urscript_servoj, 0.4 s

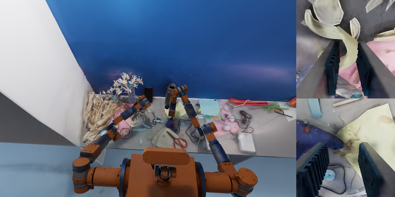R joints 159 -98 -118 -49 26 114 -54, 549 -103 101, 0 0 -100, 99 -12 0, 31. L joints -134 -97 145 -61 -11 97 75, 620 206 21, 22 27 -94, -84 55 -4, 17. Camera -91 47 1273, 55 3 -84, 5 -100 -1
servoj([2.7693, -1.7028, -2.0587, -0.8637, 0.4510, 1.9930, -0.9478]) # right
rq_move(166) # right
servoj([-2.3337, -1.6854, 2.5234, -1.0685, -0.1940, 1.6954, 1.3028]) # left
rq_move(205) # left

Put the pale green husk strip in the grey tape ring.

rq_move(169) # right
servoj([-2.3388, -1.6835, 2.5204, -1.0829, -0.1973, 1.7119, 1.3042]) # left
rq_move(255) # left
